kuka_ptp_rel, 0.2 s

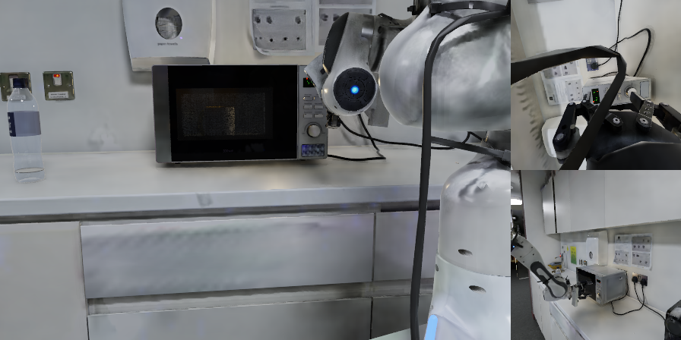R joints -13 0 0 -142 -162 131 86, 616 -191 178, 89 -45 -7, -1 13 -99, 88. Camera -352 425 214, 90 -39 -18, -40 -92 -1

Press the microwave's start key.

END
